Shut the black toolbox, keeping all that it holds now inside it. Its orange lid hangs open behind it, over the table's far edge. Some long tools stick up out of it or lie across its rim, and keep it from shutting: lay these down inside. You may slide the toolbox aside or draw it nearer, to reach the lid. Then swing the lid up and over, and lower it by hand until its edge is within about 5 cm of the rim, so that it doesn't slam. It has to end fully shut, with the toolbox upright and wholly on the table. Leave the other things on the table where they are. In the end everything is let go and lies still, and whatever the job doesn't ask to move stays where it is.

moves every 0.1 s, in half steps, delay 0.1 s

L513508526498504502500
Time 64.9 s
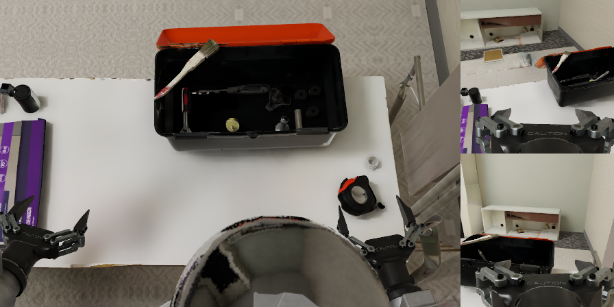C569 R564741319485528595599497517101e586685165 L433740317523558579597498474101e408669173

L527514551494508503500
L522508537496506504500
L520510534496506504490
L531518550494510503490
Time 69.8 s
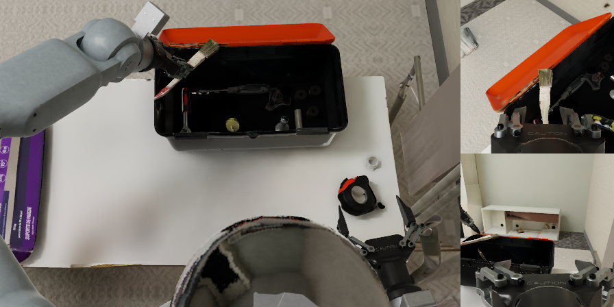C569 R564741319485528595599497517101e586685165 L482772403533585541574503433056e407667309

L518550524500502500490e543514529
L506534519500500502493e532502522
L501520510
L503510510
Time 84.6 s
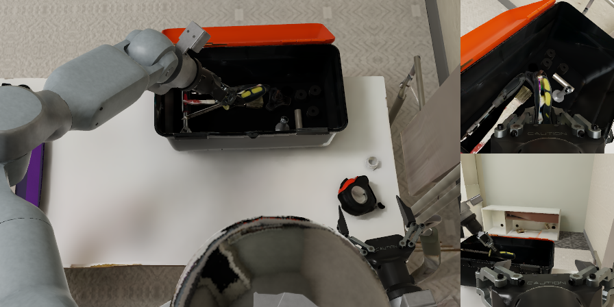C569 R564741319485528595599497517101e586685165 L511789389558581511556470423028e427679317

L496538500517530494490
L500542498519530494490
L500546498521528496490
L504546500524526499490
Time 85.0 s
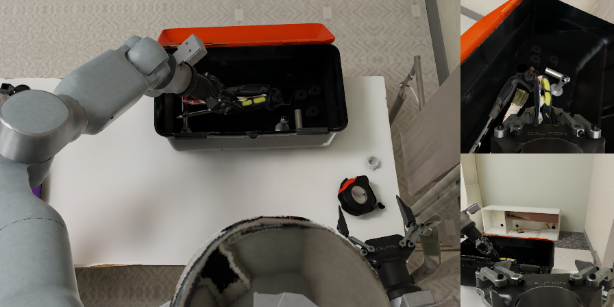C569 R564741319485528595599497517101e586685165 L512798388564576507532481407028e434684318

L504544498524524501490
L504536498520520502490
L504530500516516502490
L502516502508508499490e509522491
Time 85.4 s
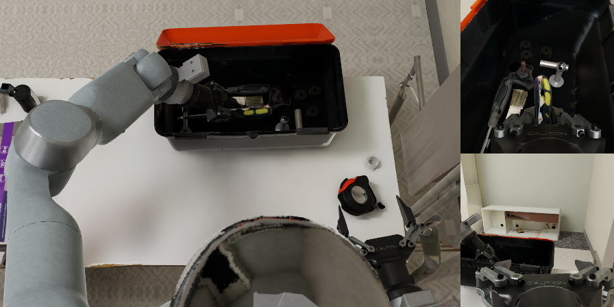C569 R564741319485528595599497517101e586685165 L513805387565576508518494402028e439689317

L500514500506506501490e503518490
L502512504510506501490
L504512502510506501490
L506512497508506501490
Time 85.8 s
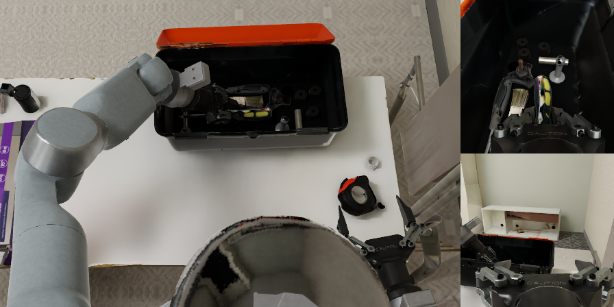C569 R564741319485528595599497517101e586685165 L514808387565575509513502401028e441693316

L502514498508506501490
L504512498506506501490
L502514498506506501490
L502508500506504501490
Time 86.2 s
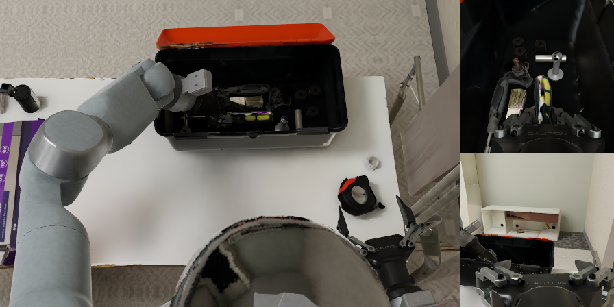C569 R564741319485528595599497517101e586685165 L515811387565575510508507401028e443694316

L498504500502502500519
L500500498500502500519
L500500500500500500516
L502500498500500500505
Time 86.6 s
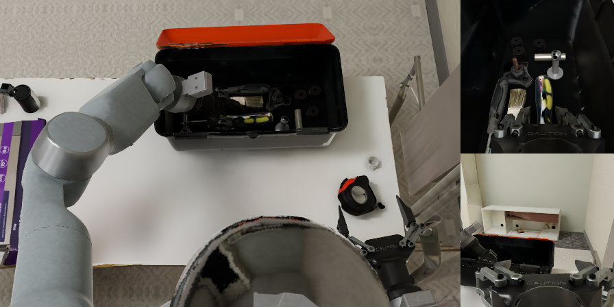C569 R564741319485528595599497517101e586685165 L514811387565575511508508401043e443695315

hold
hold
hold
hold
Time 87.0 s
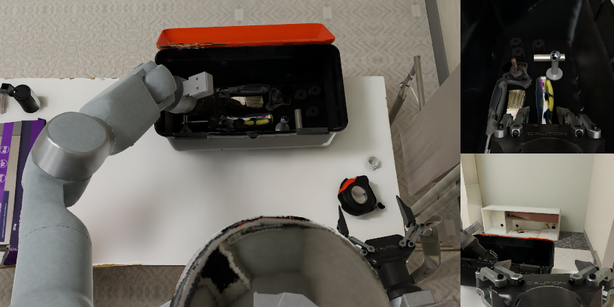C569 R564741319485528595599497517101e586685165 L515812387565575511507508401045e440692316

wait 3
L488474499504502504500
L478446498505502509500
L474418495509506513500
L480408480508508515500
L474416475510510519500e426418496
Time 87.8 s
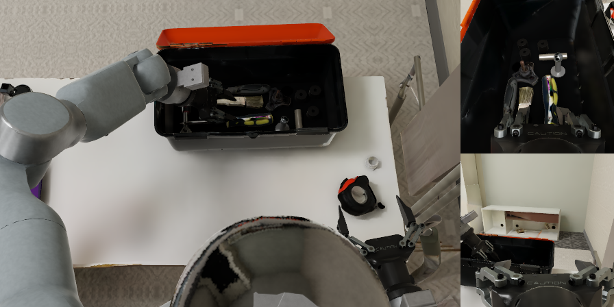C569 R564741319485528595599497517101e586685165 L507797388557581515505515401045e429679318

L465434474514512524500e439432489
L470462477514510524495
L470486481514510524495
L466502476513510526492
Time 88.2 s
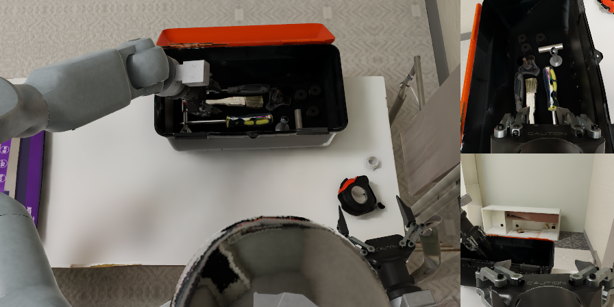C569 R564741319485528595599497517101e586685165 L499788385542588521494525403042e419666317

L460500482513510526495
L470496481512510521494
L470498481512506521500
L485500468507504513500
